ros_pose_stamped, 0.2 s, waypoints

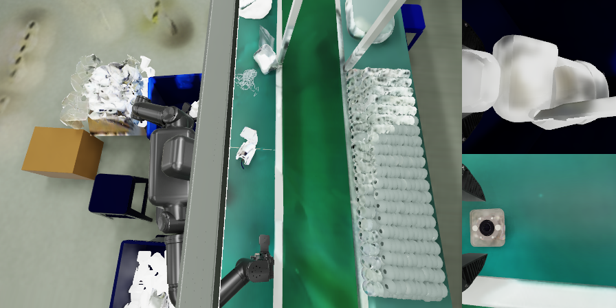R 365 -432 455, 0 -1 -100, 100 -8 0, 61. L -8 548 162, 44 50 -75, 74 -68 -2, 62. Camera 221 -245 1792, 2 28 -96, 100 -6 0
right_pose: {position: {x: 0.3650, y: -0.4317, z: 0.4551}, orientation: {x: 0.737, y: 0.676, z: -0.003, w: 0.001}}
right_gripper: {position: 0.0613}
left_pose: {position: {x: -0.0078, y: 0.5477, z: 0.1620}, orientation: {x: -0.858, y: -0.372, z: -0.322, w: 0.150}}
left_gripper: {position: 0.0620}

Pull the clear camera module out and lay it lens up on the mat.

right_pose: {position: {x: 0.3653, y: -0.4318, z: 0.4551}, orientation: {x: 0.737, y: 0.676, z: -0.003, w: 0.001}}
right_gripper: {position: 0.0624}
left_pose: {position: {x: -0.0176, y: 0.5330, z: 0.1048}, orientation: {x: -0.881, y: -0.371, z: -0.254, w: 0.151}}
left_gripper: {position: 0.0209}
